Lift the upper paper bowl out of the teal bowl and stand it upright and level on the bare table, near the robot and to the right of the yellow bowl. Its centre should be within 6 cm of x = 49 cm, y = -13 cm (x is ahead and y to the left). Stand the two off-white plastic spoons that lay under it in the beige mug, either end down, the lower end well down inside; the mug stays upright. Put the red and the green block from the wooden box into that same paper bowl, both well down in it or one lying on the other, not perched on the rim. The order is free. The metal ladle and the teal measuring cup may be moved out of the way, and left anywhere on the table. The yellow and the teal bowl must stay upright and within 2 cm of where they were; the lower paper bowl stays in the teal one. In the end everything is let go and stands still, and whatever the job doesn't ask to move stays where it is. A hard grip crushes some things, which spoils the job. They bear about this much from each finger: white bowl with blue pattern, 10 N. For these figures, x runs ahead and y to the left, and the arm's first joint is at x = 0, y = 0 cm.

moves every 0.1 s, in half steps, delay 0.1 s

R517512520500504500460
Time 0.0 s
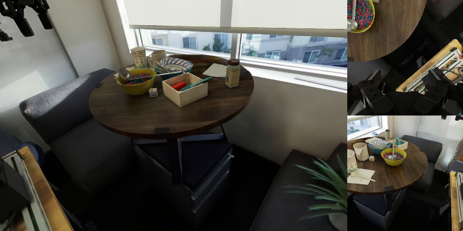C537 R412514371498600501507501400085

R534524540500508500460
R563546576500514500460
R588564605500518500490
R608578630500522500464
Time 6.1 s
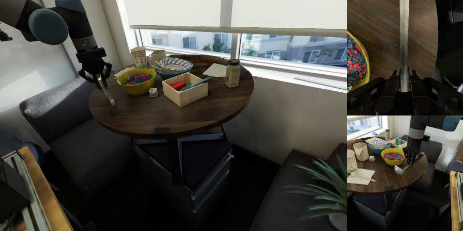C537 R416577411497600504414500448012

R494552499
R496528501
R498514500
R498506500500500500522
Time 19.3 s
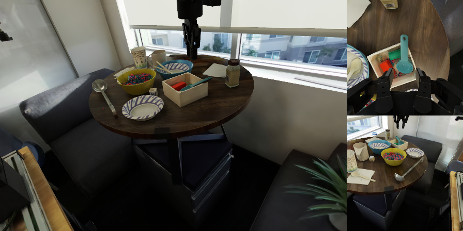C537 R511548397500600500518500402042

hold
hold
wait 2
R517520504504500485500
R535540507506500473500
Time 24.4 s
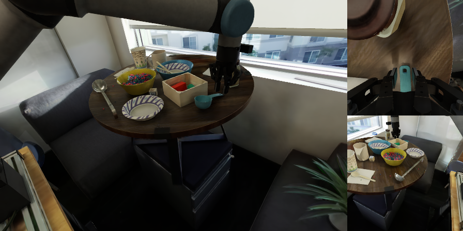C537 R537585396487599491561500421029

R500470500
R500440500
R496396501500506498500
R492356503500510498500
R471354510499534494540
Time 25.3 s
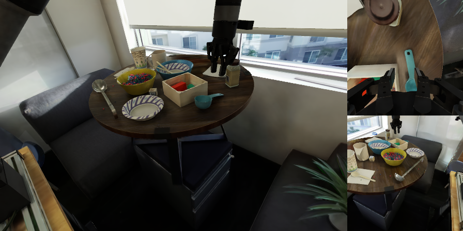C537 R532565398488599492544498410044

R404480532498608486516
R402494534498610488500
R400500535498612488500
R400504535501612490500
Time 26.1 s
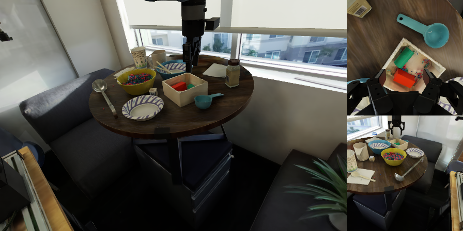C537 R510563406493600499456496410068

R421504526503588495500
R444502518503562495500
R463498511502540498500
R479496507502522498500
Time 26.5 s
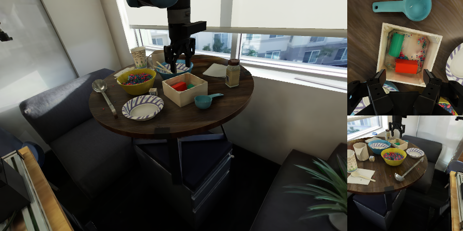C537 R500564409496600502426498433068

R488496504502510500500
R494496503
R496496503
R498496500
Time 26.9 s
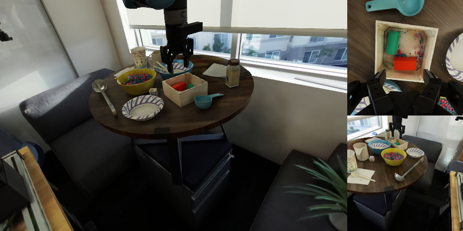C537 R498564409496600503422498438068

R500496500
hold
hold
hold
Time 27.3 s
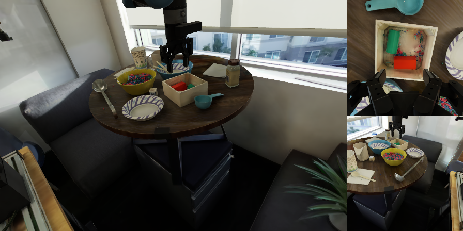C537 R498564410496600503421499438068

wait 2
R500524498495504507500
R500548498492508513500
R500570498492508513500
R498588500494508511500
R498584502495504507500
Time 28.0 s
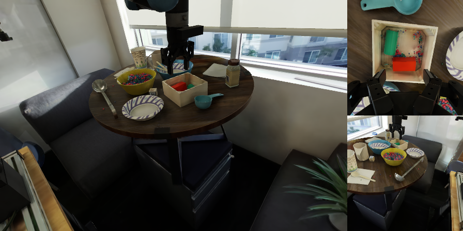C537 R498569409492600501420494440068

R498576502
R496566503
R496558503
R494554503
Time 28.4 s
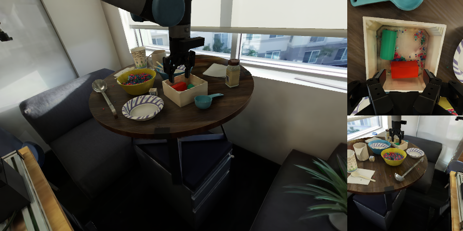C537 R498577409491600500420493441068

R494550501
R496540501
R496530501
R496522501
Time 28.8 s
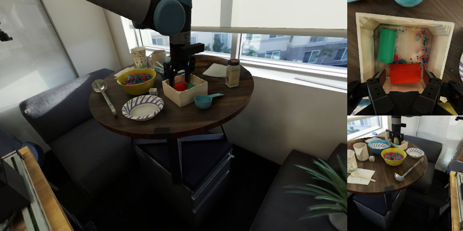C537 R498581410491600500420493441068

R496516501
R496514501
R496512501
R496508501
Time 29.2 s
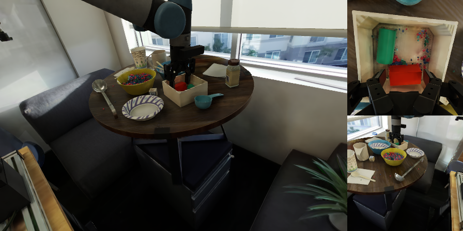C537 R498582410491600500420493441068

R498504500
hold
hold
hold
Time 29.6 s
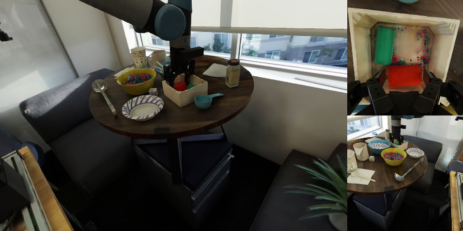C537 R498583410490600499420492441068

hold
R500496500500500500480
R500496500500500500480
R500496500500500500480
hold
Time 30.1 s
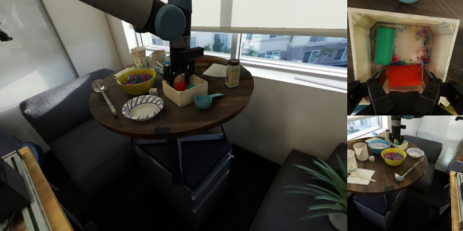C537 R497583410490600499420492441060

R502496500502500500488
R502496500502500500490
R502496500502500500490
R502498500500500500490
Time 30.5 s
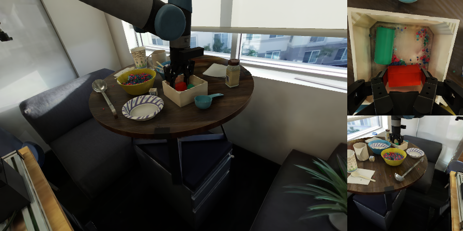C537 R497583410490600500420492441058

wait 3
R502476500
R504452499
R504414499
R504382497
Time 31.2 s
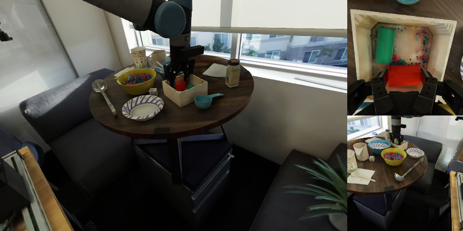C537 R498581410490599500420492441058

R491378483500492498490
R477382469500484498490
R448420437499464496490
R422456408499446496490
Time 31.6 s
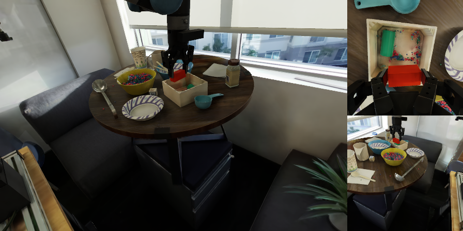C537 R496566407491600499422492438058

R394492380497430496490
R377516360495418495490
R370530355495414497490
R370536355495414497490
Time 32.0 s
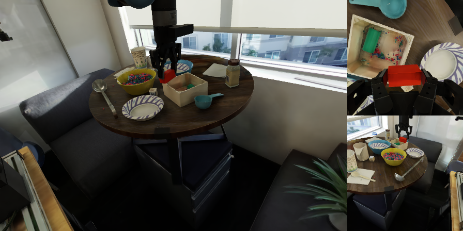C537 R484564393493600496444493418058

R387532377496426499490
R407528398496438499490
R435520431496458499490
R459514457498474498490
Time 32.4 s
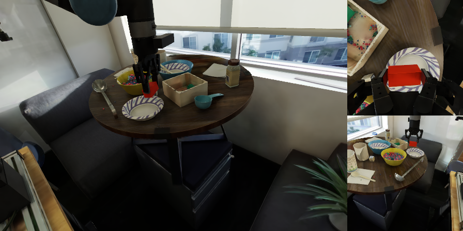C537 R472568379496600493470492405058

R476510475498486500490
R486506488498494500490
R493504493
R495504497
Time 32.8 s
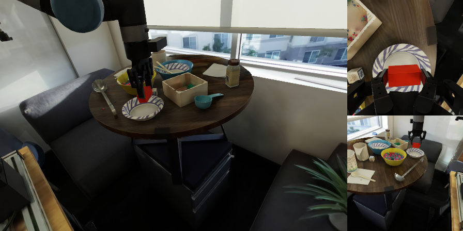C537 R469568376497600492476491403058

R498502498
hold
hold
hold
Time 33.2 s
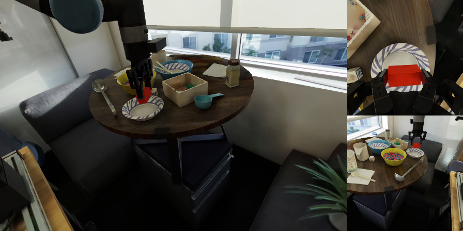C537 R469569376497600491476491403058

hold
R501524504
R501548506
R501572506
R501588506
R499584506
R499574504
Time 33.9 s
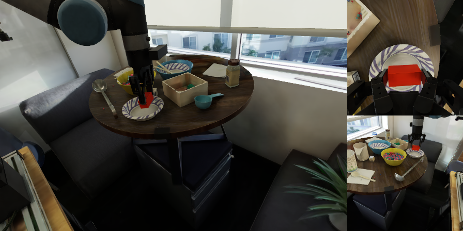C537 R469577376497600491476491403058

R498554502
R498536502
R498522500
R498512500
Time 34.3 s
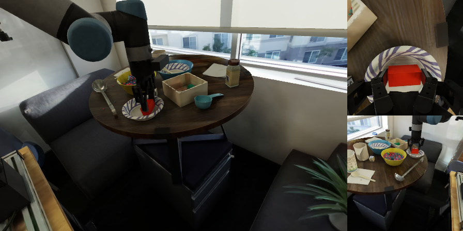C537 R469582377497600491476491403058

R498508500502500502514
R498506500502500502508
R498504502502500502508
R500502500500500500508
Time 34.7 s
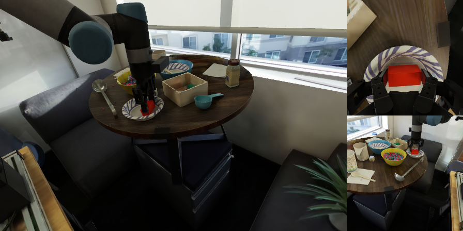C537 R469583377497600492476491403060

R500500500500500500506
hold
hold
hold
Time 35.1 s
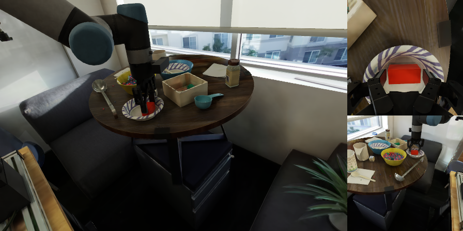C537 R469583377496600492476491403066

R502468502
R503438504
R505396505
R507364507502502498500
R531368522506518489468
R556380536511536480468
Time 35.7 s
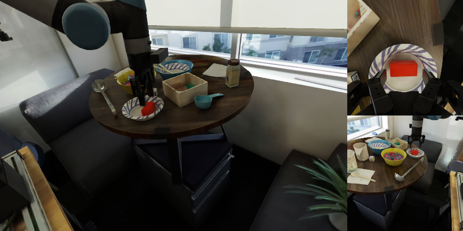C537 R469572377496600492475491404066

R589416558518558471468
R614448574525574464490
R634476588533586461477
R643496597539592460492
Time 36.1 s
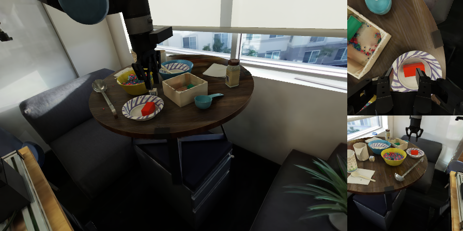C537 R478563383505600498456500410038

R648506598545592463500
R648510598547592465500
R627510585544578471500
R607508571541566478500
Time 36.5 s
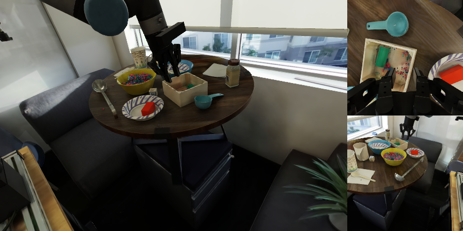C537 R495564394522597509427523435034

R574506550528544486500
R547502534519528491500
R525500521511514494500
R514498512506508497500
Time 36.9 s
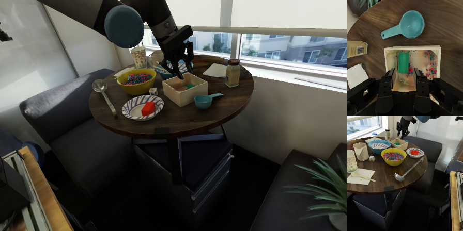C537 R505565400532593516417536457034

R507498509
R505498505
R503498506
hold
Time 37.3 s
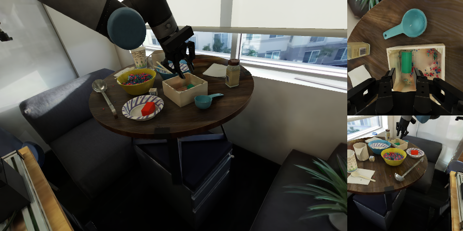C537 R506565401533593516417537459034

hold
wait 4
R507520503499500504500
R515542508497500507500
R520564511495500509500
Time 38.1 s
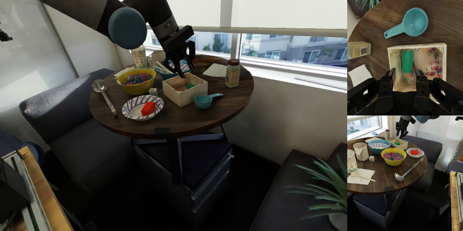C537 R507566402533593516417537459034

R522580513497500507500
R520582511
R517580508
R515568506
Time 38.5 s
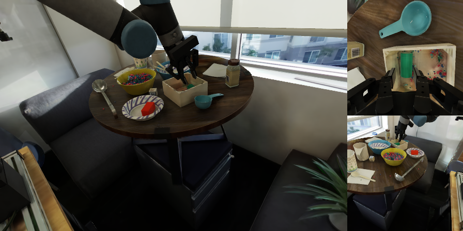C537 R509574403530594515416534458034

R513556504
R513546504
R511540505
R508528503
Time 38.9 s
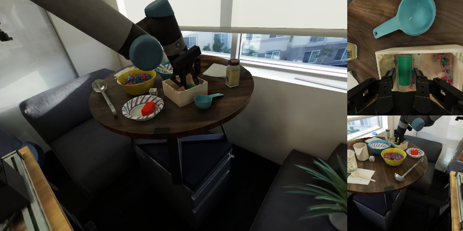C537 R511582404530594515416534458034

R507520503
R504512501
R502506500
hold
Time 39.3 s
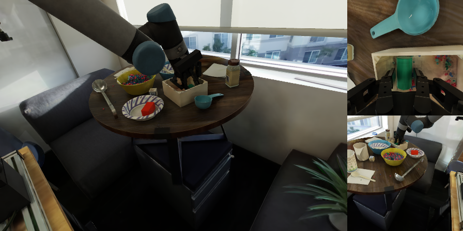C537 R511584404530594515416534458034

hold
hold
R502500500500502500481
R500500500500502500481
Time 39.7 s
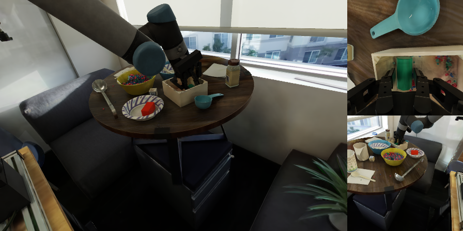C537 R511584404530594515416534458034

R500500500500500500481
hold
R500500500500500500487
R500500500500500500487
